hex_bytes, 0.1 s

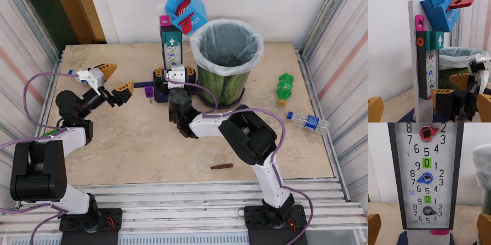R -39 753 640, -7 -5 100, 100 2 7, 88. L -200 674 552, 73 -16 66, 67 -1 -74, 81. Camera 967, 0 87 49, 100 1 0

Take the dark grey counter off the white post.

7FE80C8527ED7FC7FE10B800800800800800800213
